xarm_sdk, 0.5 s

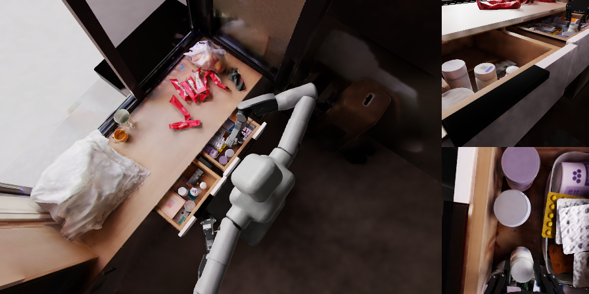R 265 -196 141, -4 25 -97, 99 11 -2, 31. L 133 241 75, 65 -59 -47, -67 -74 0, 0. Camera 62 206 1534, 17 -22 -96, -79 -61 0
right.set_servo_cartesian([264.8, -196.3, 140.7, -179.1, -14.9, 96.2])
right.set_gripper_position(377)
left.set_servo_cartesian([132.9, 241.3, 75.5, 179.9, -62.1, -42.1])
left.set_gripper_position(0)

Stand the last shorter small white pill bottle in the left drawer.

right.set_servo_cartesian([269.0, -148.6, 238.0, -180.4, -14.9, 95.8])
right.set_gripper_position(222)
left.set_servo_cartesian([133.0, 241.3, 75.5, 179.8, -62.1, -42.1])
